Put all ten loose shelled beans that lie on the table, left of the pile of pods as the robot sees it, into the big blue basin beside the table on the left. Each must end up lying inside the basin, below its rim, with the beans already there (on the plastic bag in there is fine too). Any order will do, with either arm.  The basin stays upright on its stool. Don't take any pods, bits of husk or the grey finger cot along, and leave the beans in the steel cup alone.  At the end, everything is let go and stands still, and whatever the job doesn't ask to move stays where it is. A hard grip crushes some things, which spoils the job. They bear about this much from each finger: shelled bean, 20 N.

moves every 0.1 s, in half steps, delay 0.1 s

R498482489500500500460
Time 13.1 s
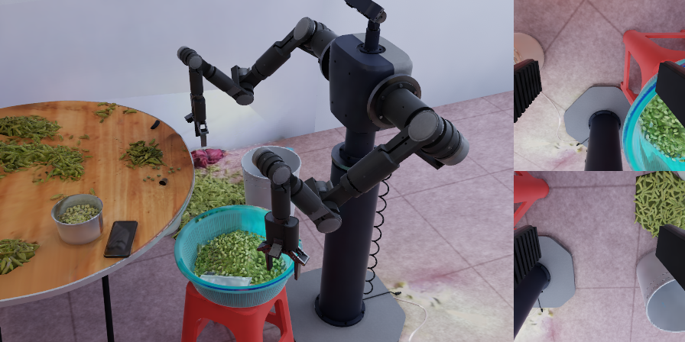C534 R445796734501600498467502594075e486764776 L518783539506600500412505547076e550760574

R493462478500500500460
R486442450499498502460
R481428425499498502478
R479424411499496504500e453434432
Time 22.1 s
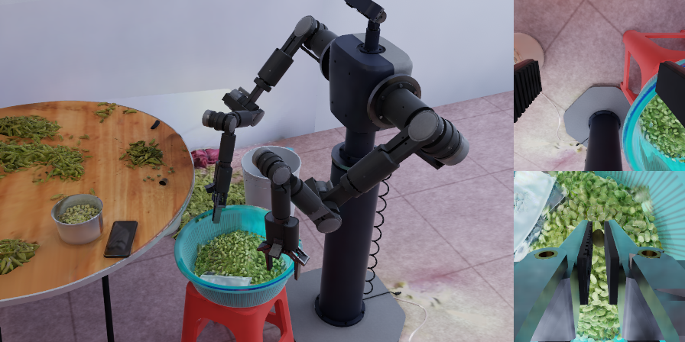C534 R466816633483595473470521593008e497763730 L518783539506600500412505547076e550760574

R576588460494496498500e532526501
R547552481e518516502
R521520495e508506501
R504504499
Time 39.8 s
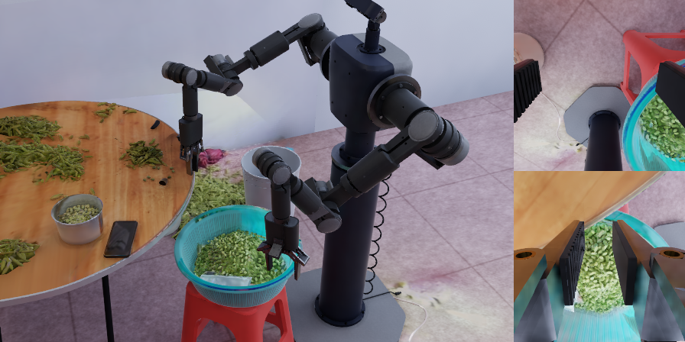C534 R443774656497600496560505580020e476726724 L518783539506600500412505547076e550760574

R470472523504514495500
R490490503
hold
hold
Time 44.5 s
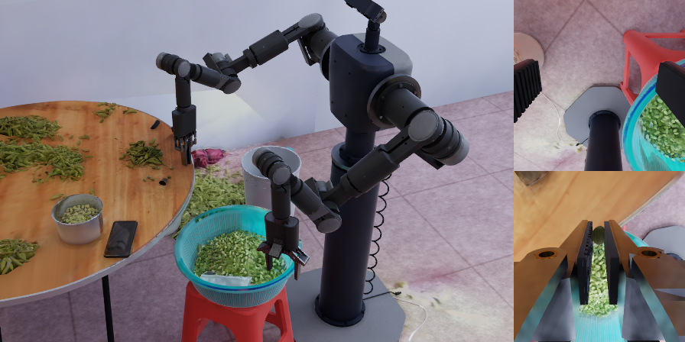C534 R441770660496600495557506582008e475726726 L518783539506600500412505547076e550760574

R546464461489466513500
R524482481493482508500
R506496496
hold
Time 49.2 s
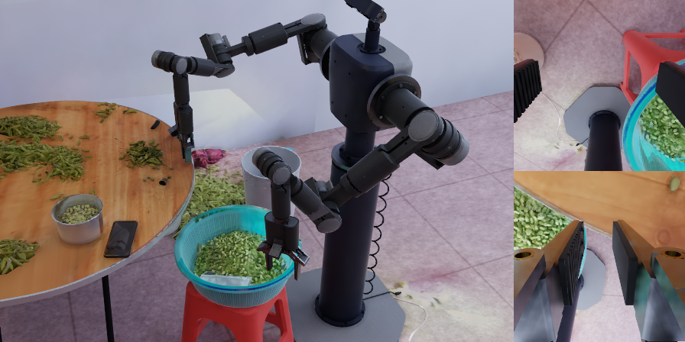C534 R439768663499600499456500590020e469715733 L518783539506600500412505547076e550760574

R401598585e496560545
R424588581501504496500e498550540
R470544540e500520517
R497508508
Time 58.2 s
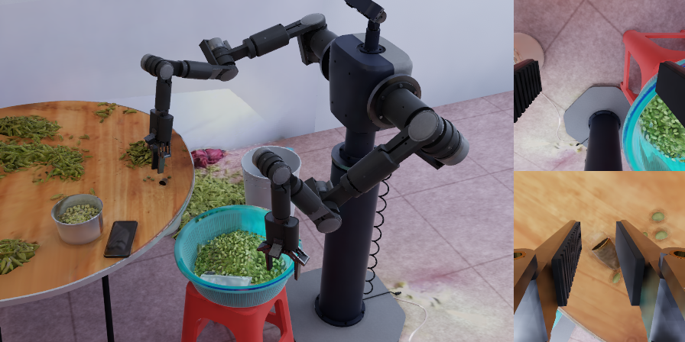C534 R413772651485598486431500573025e472713724 L518783539506600500412505547075e550760574

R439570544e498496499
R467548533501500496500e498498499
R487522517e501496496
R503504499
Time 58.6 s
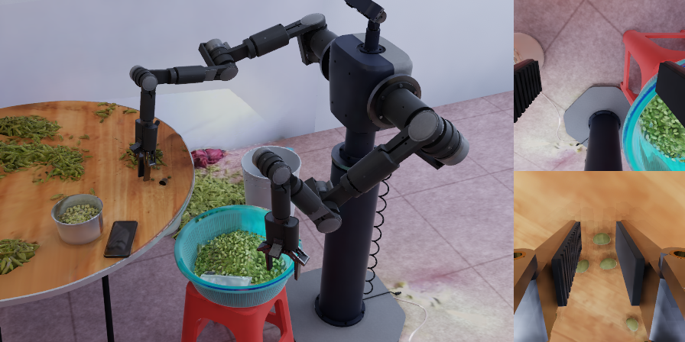C534 R402784659487598487432501573025e472712724 L518783539506600500412505547075e550760574

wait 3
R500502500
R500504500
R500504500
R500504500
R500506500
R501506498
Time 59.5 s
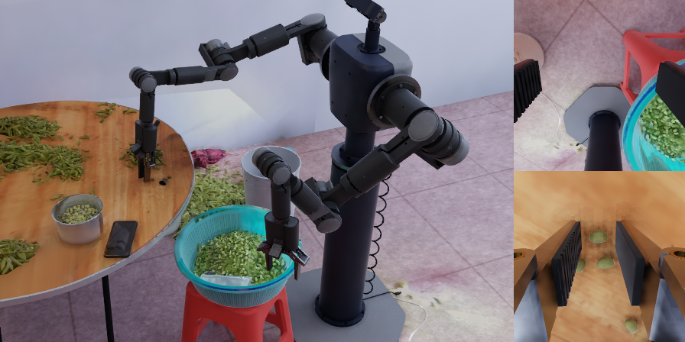C534 R402785659487598487432501573025e472712724 L518783539506600500412505547075e550760574

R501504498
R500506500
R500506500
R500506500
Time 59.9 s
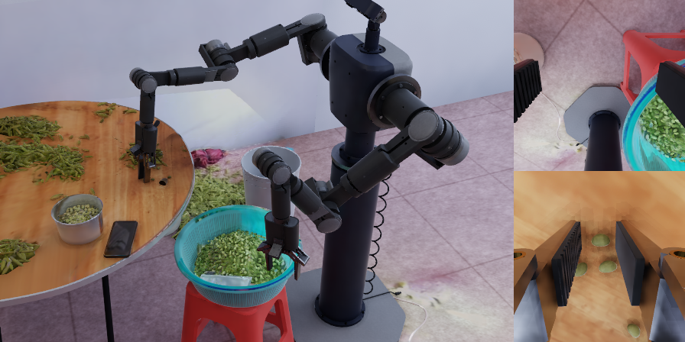C534 R402786658487598487432501573025e472712723 L518783539506600500412505547075e550760574

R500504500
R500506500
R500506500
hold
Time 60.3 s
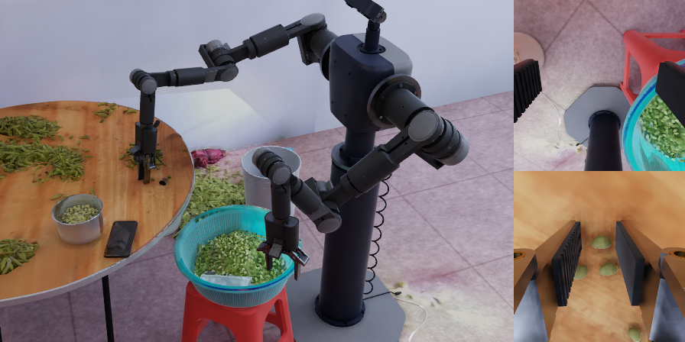C534 R402786658487598486432501573025e472712723 L518783539506600500412505547075e550760574

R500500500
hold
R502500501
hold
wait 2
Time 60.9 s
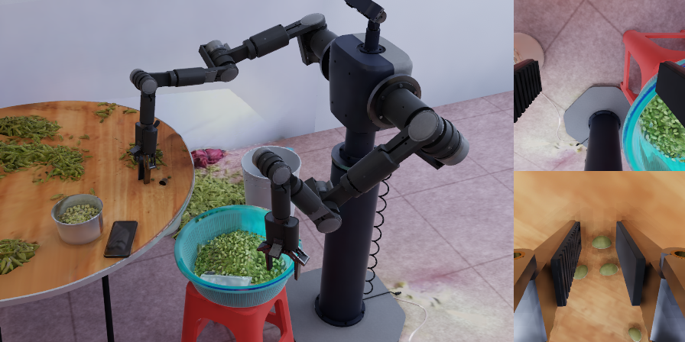C534 R402786658487598486431501573025e473713723 L518783539506600500412505547075e550760574

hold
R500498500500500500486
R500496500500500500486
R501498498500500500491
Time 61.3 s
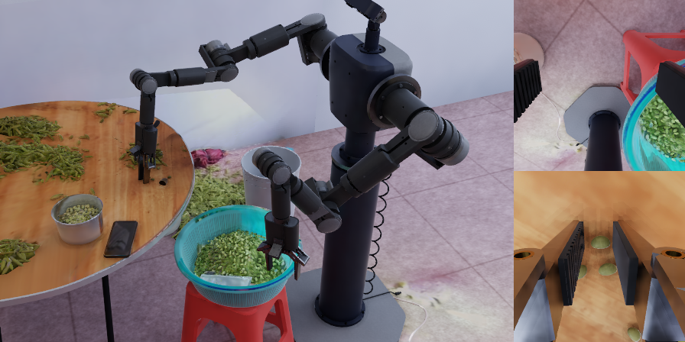C534 R401786658486598486431501573017e472713723 L518783539506600500412505547075e550760574

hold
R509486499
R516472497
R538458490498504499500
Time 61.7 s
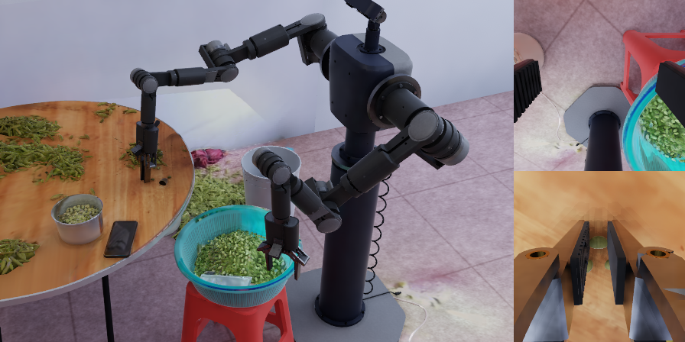C534 R404785657487598487431501573013e472714724 L518783539506600500412505547075e550760574

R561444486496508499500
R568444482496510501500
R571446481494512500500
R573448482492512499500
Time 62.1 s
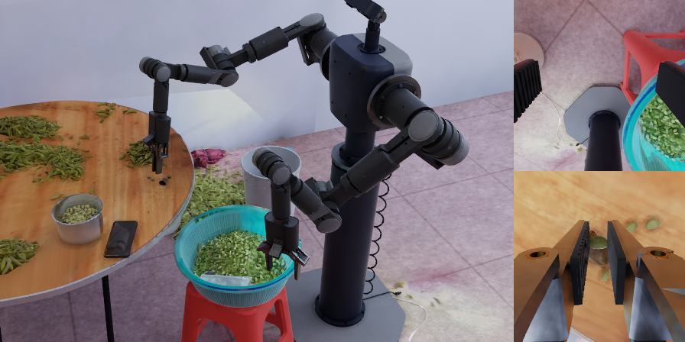C534 R417773654487598485437504578013e473719726 L518783539506600500412505547075e550760574

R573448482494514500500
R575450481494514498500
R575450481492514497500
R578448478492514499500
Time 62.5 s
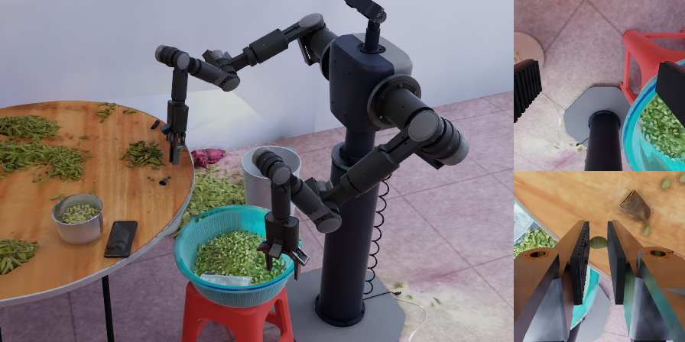C534 R432762651487597482448509585013e474724726 L518783539506600500412505547075e550760574

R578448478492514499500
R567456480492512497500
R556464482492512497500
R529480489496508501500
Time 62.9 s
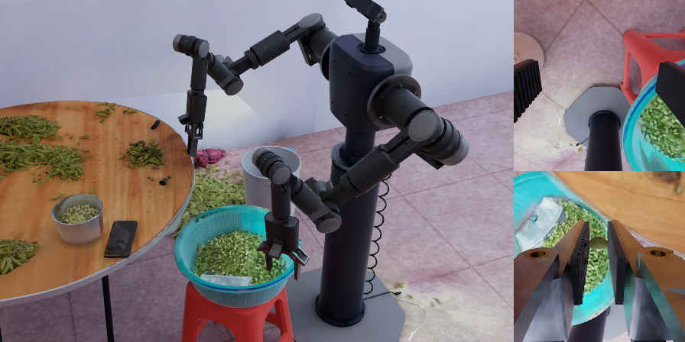C534 R448752647487597478458514590013e477725721 L518783539506600500412505547075e550760574

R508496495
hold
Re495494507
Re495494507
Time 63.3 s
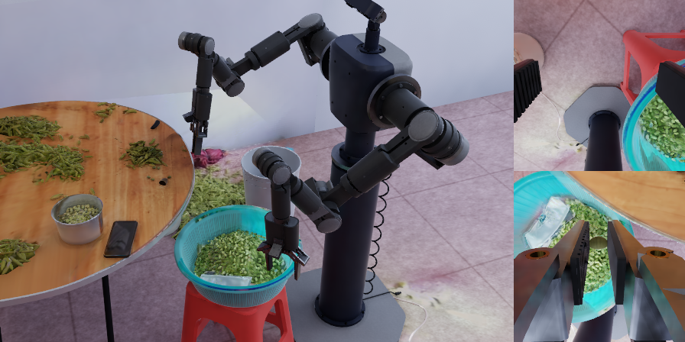C534 R451750646486596477459516590013e478725720 L518783539506600500412505547075e550760574

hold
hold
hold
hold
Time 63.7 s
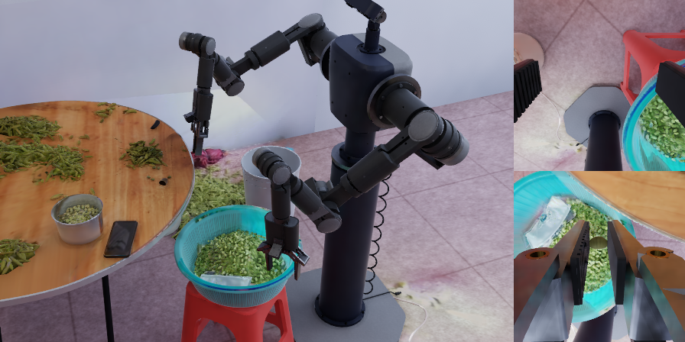C534 R451750646486596477459516590013e478726720 L518783539506600500412505547075e550760574

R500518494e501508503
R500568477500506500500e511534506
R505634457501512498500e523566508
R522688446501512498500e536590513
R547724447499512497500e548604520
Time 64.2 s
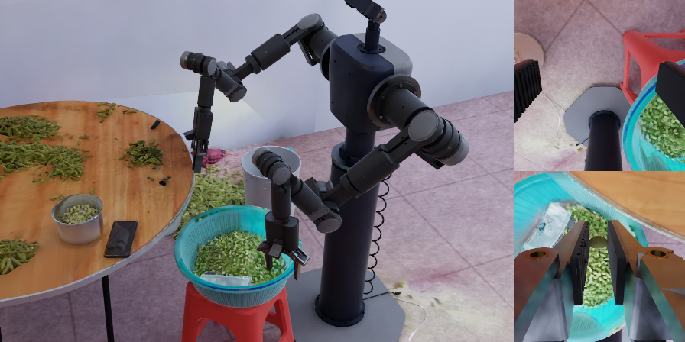C534 R450769638484596476465517592013e481734722 L518783539506600500412505547075e550760574

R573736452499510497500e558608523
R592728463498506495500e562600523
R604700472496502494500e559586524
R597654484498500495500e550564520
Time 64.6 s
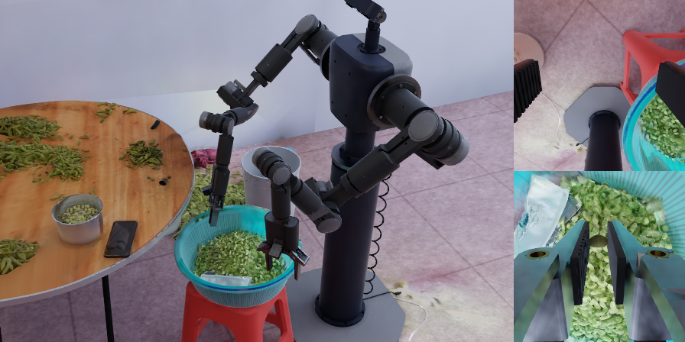C534 R464815628483595474472521594013e492754726 L518783539506600500412505547075e550760574

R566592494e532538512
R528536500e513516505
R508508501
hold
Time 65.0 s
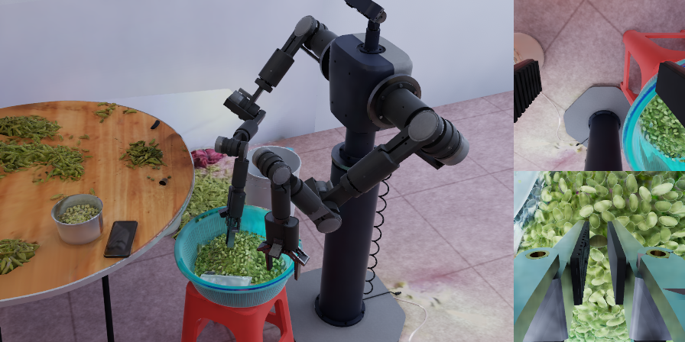C534 R475832626485595474472521594013e498762728 L518783539506600500412505547075e550760574

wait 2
R500498500498500499509
R500498500498500499509
R497480501500500500507
R497458501
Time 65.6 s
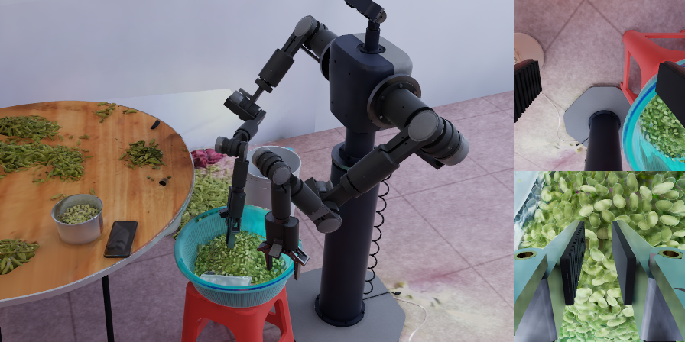C534 R476832626485595474472522594020e497762728 L518783539506600500412505547075e550760574

R486422503500504500500
R476396508503508499500
R462388512504510499500
R451392516506512500500e455430477
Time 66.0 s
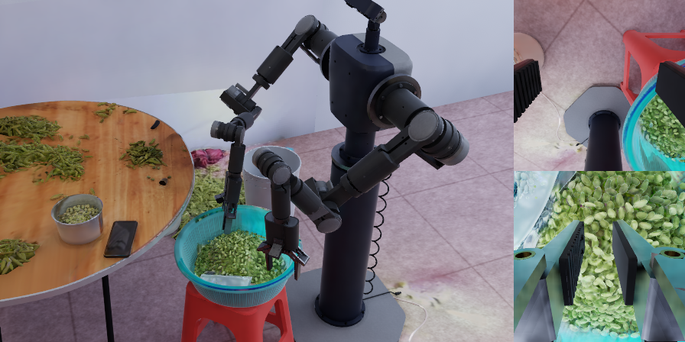C534 R472816629485596477477519595020e493755726 L518783539506600500412505547075e550760574

R441398521506514500500e455426484
R432400524506516500500
R430406530506516500500
R424412532508514501500
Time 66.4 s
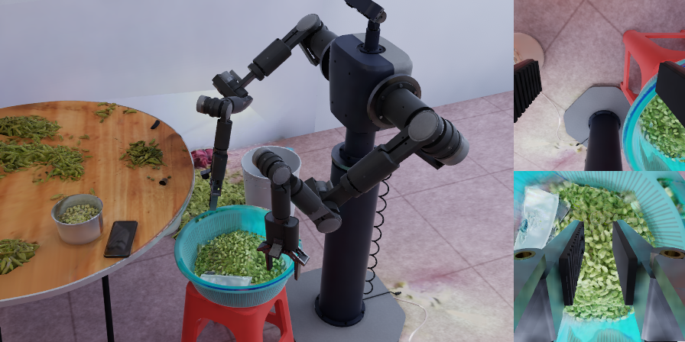C534 R460794634483597484488514598020e484741722 L518783539506600500412505547075e550760574

R421418535509514499500
R419420536507516498500
R416424537506516500500
R416426537507516498500
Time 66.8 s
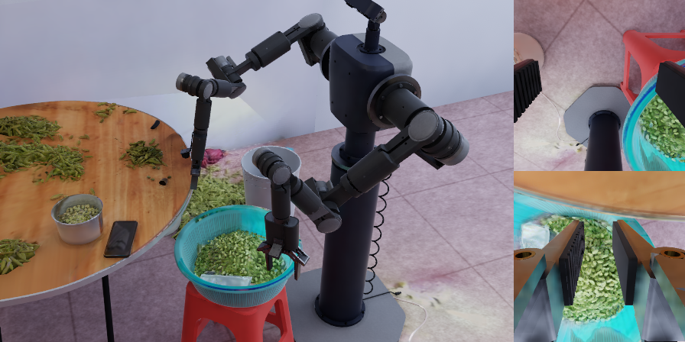C534 R445778642484598493499507600020e479726719 L518783539506600500412505547075e550760574

R426438535507516498500
R438450529507516498500
R467472515504508499500
R494488500
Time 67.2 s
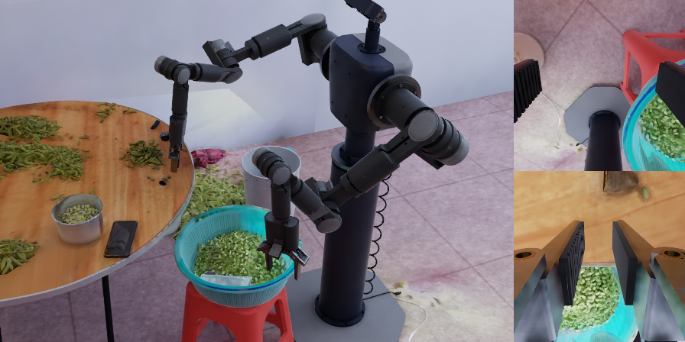C534 R430768650485599501511501599020e476711717 L518783539506600500412505547075e550760574

R499498497
hold
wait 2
R472516507e499502504
R412558532e495506509
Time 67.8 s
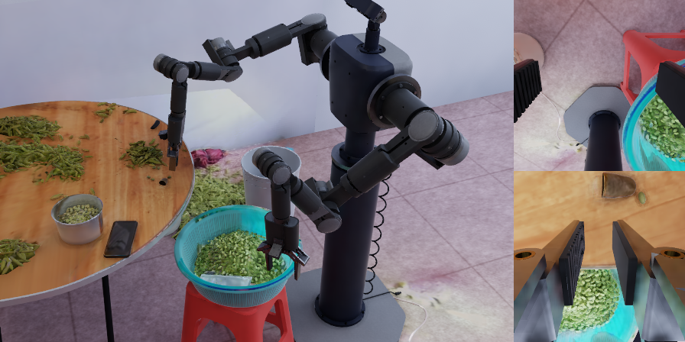C534 R428767650484599501510501599020e476710717 L518783539506600500412505547075e550760574

R384596560e493512514
R418588562e493514514
R469542531e495506507
R495510509
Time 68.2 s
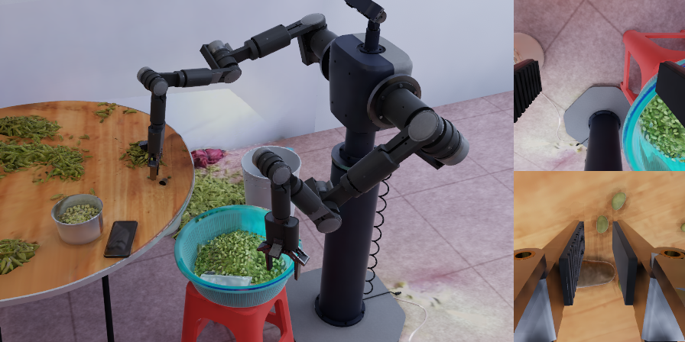C534 R410783660485599502511500599020e475712719 L518783539506600500412505547075e550760574

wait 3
R500502500
R500504500
R500504500
R500504500
R500506500
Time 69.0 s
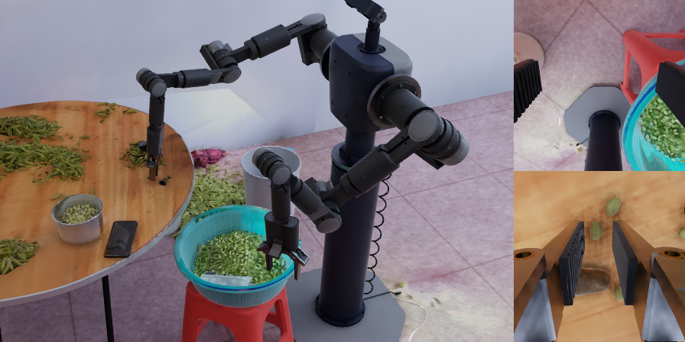C534 R410784660485599502511500599020e475712719 L518783539506600500412505547075e550760574

R500506500
R500506500
R500506500
R500506500
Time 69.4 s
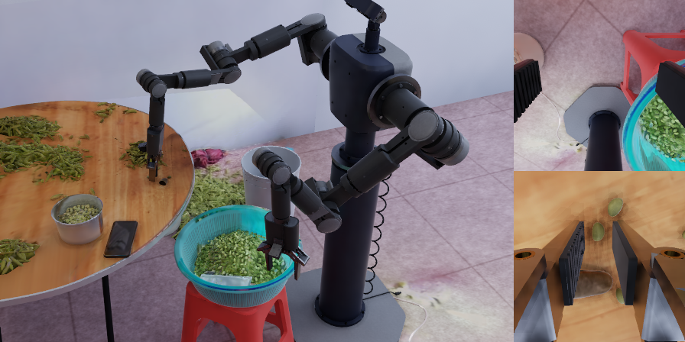C534 R409785660485599501511500599020e475712719 L518783539506600500412505547075e550760574

R502506501
R502504501
R500506500
R500506500
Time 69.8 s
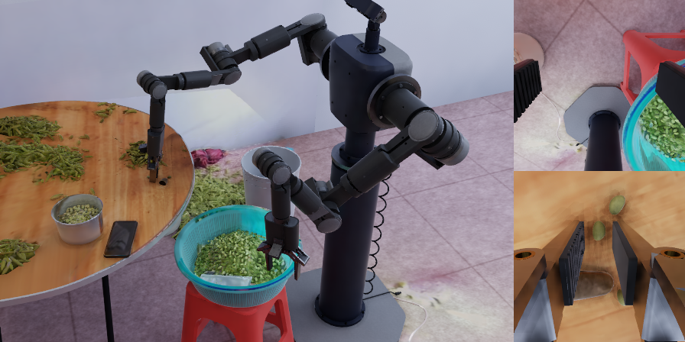C534 R410786660485599501510500599020e475713719 L518783539506600500412505547075e550760574

R500506500
R500506500
R500500500
R500500500
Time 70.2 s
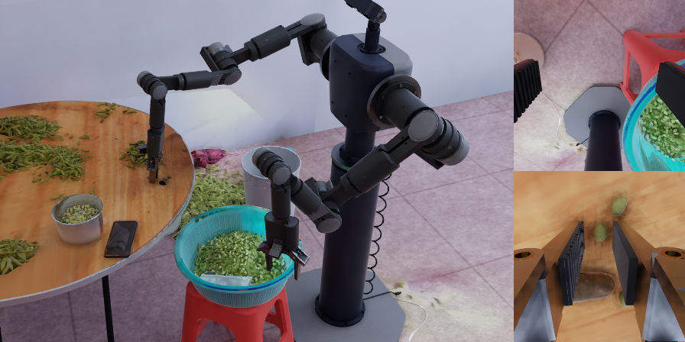C534 R410786659485599501510501599021e475714719 L518783539506600500412505547075e550760574

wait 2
R500500500500500500488
R500498500500500500488
R500498500500500500493
hold
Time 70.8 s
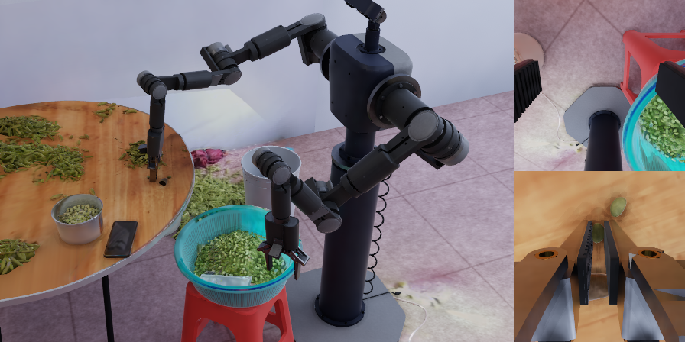C534 R409786660484599501510501599008e475713719 L518783539506600500412505547075e550760574

R500490500
R500480500
R524464494
R547452487
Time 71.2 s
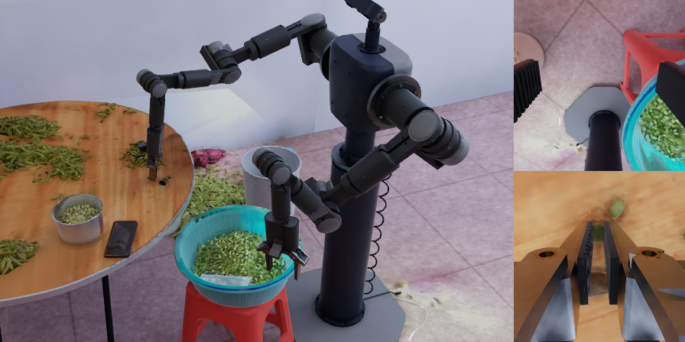C534 R411784660485599501511500599008e475713719 L518783539506600500412505547075e550760574

R559448483497492501500
R571448481495488502500
R572450484492482504500
R572452484492474504500
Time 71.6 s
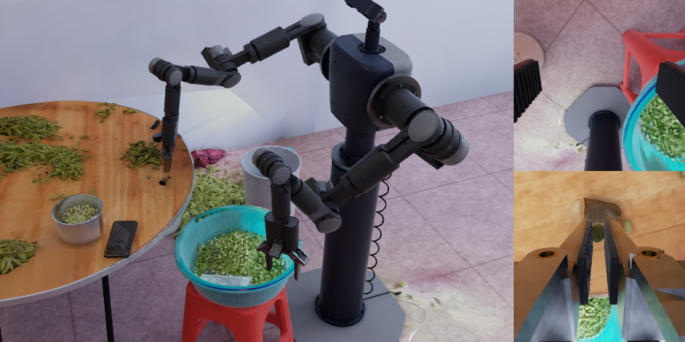C534 R425772655485599497504503600008e475719722 L518783539506600500412505547075e550760574

R572452484490472503500
R575452483490474503500
R563460485490474503500
R552466485490472503500
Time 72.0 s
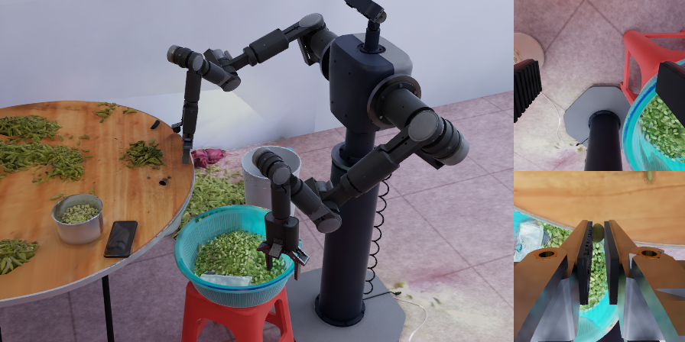C534 R441762652485598487484510598008e474724726 L518783539506600500412505547075e550760574

R525482494495486502500
R503496499
hold
hold
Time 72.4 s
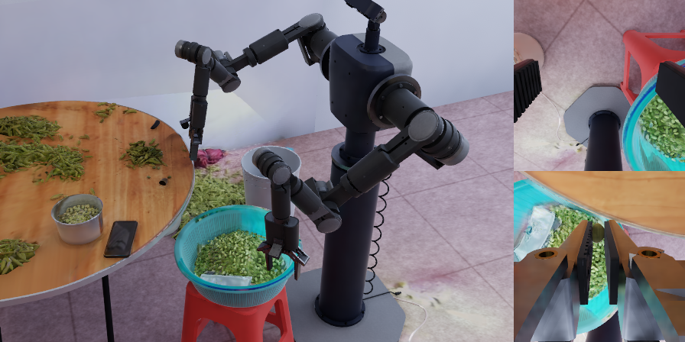C534 R447758650485597482474513596008e475726727 L518783539506600500412505547075e550760574

hold
R503522492e504512499
R511580474e517544500
R534652455502496501500e534582500
R564708440502490501500e553608500
R597734438500486500500e571622505
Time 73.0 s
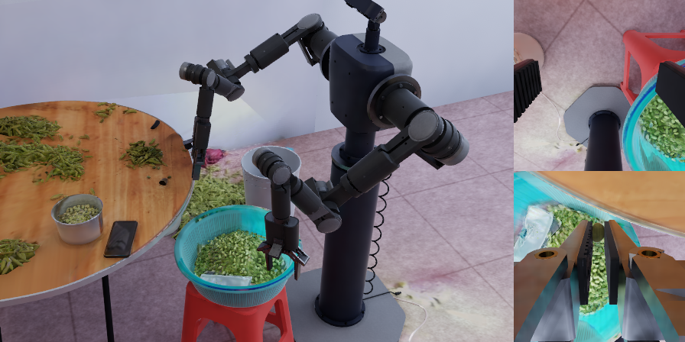C534 R450780643483597482473513595008e479737727 L518783539506600500412505547075e550760574

R628732442499484497500e580618508
R643704452495484496500e581602511
R632654465495486496500e569580510
R590592482498490495500e545546506
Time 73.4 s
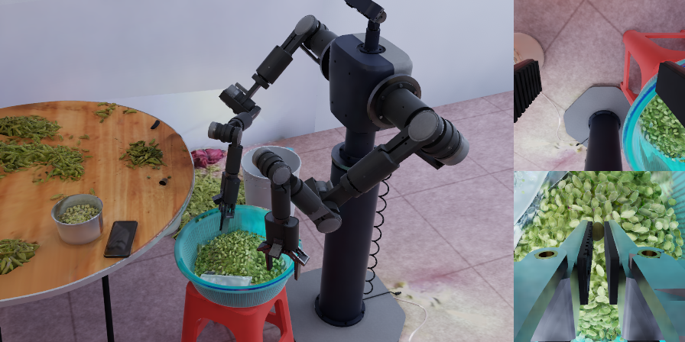C534 R474824631485596477463516591008e494758729 L518783539506600500412505547075e550760574

R538534495e518518502
R508508501
hold
hold
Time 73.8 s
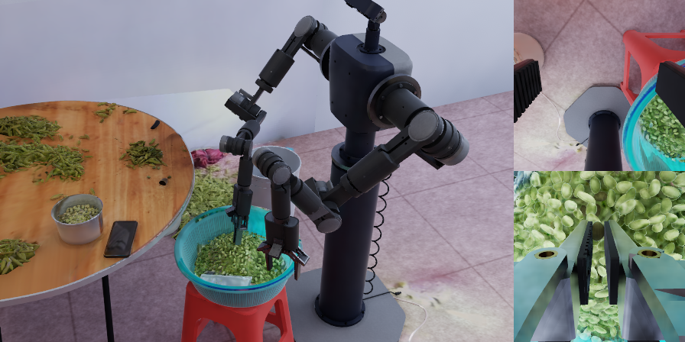C534 R482832629488596475460518590008e499763730 L518783539506600500412505547075e550760574

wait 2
R500500500500500500518
R500498500500500500518
R500478500500500500512
R497460501
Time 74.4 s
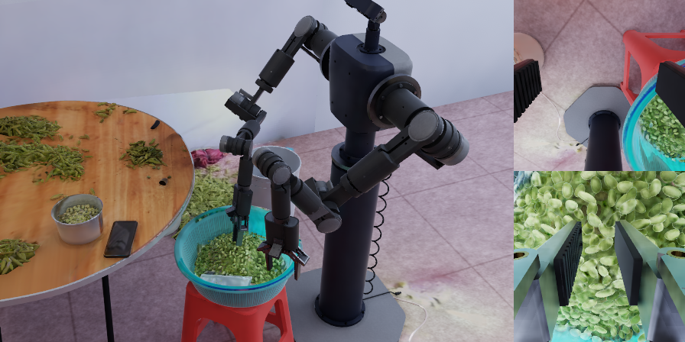C534 R482832629488596476460518590024e498763729 L518783539506600500412505547075e550760574

R484430503501496503500
R473406509501494503500
R460400511503488503500
R450404516506484502500e446434495
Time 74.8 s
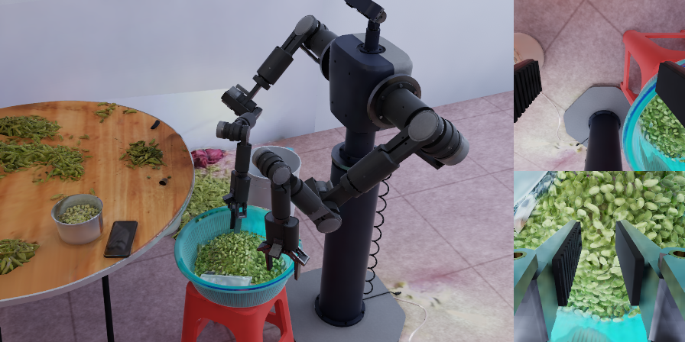C534 R479816630488597477456516589025e493757728 L518783539506600500412505547075e550760574

R441408521506486502500e445430499
R432410524505486504500
R428416527505486504500
R426422528505486504500
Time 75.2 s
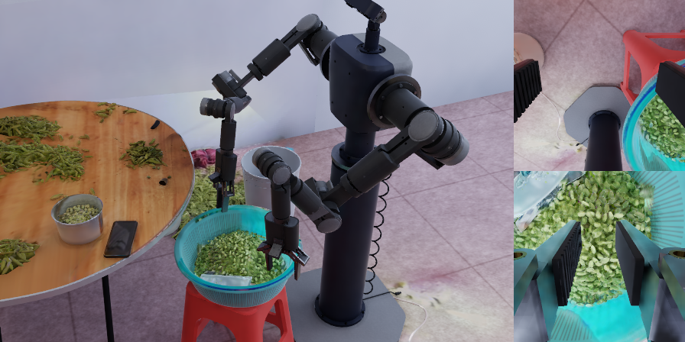C534 R468797635490597479445512583025e483743727 L518783539506600500412505547075e550760574

R423424529507486505500
R423426531508486503500
R420430533506486502500
R417432534506486502500
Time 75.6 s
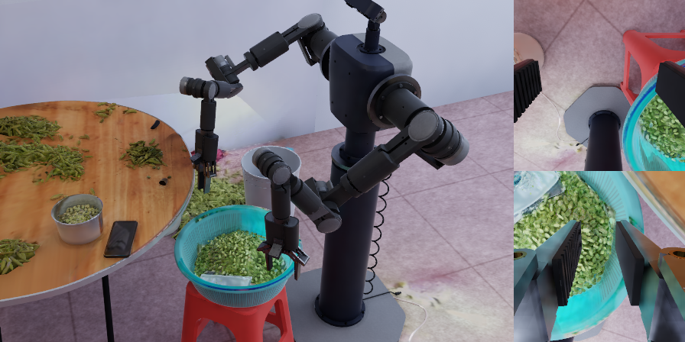C534 R453782641490598483434506575025e476730728 L518783539506600500412505547075e550760574

R417434536506486502500
R417436536506486502500
R427446531506486502500
R440454525506486502500
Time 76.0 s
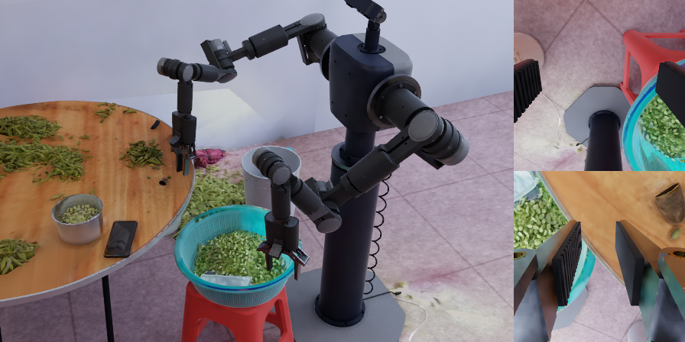C534 R436770649491599487425502566025e471716729 L518783539506600500412505547075e550760574

R470474512504494501500
R493490502
hold
hold
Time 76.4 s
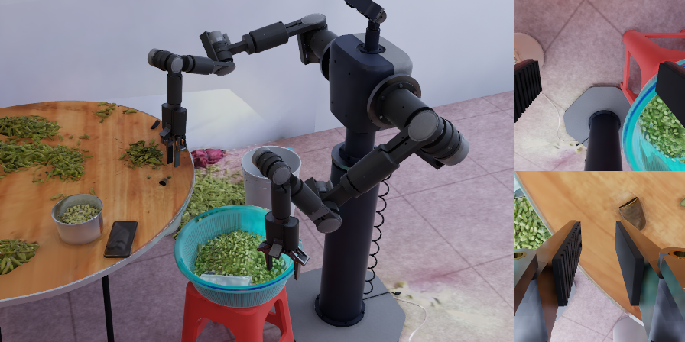C534 R430765652491599489422500563025e470710729 L518783539506600500412505547075e550760574

hold
R487504502e500502500
R449518507497502501500e501502498
R413540517496504501500e501502496
R402562535e502502494
R414576548501500498500e503502492
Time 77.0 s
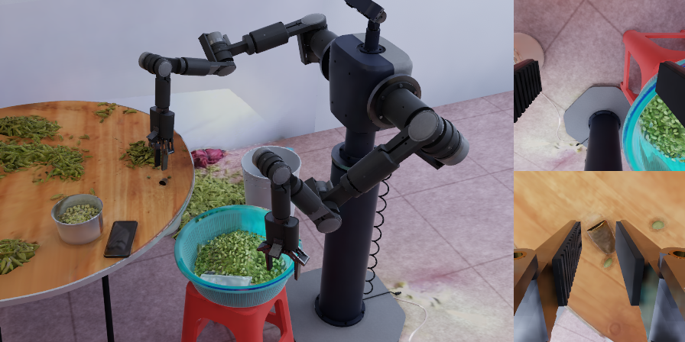C534 R416771655490599487423500564025e470710727 L518783539506600500412505547075e550760574

R440574548503500497500e503502492
R471552534504500495500e502500494
R493520512e501498496
hold
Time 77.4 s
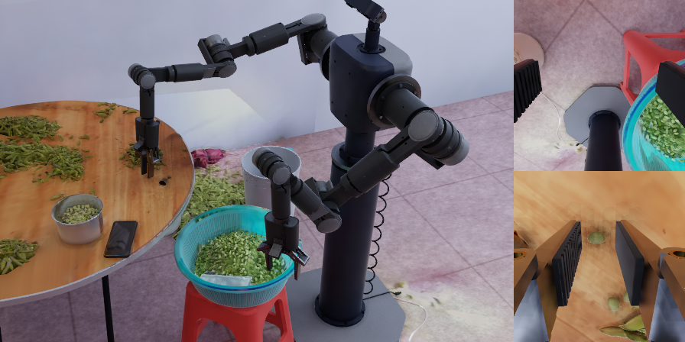C534 R404784663491599490422500563025e471710726 L518783539506600500412505547075e550760574

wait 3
R500502500
R501504498
R502504501
R502504501
R500508500
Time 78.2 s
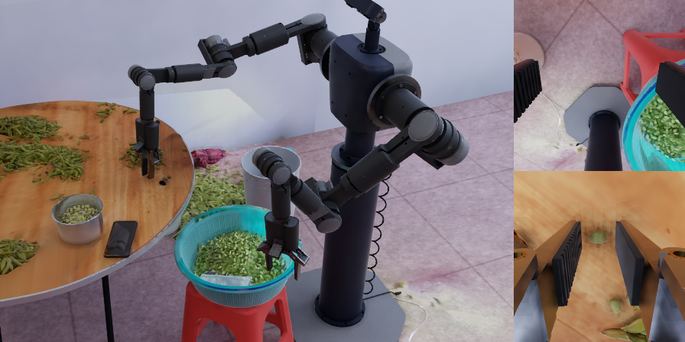C534 R405785663492599489422500563025e471710726 L518783539506600500412505547075e550760574

R500506500
R502506501
R500506500
R500506500
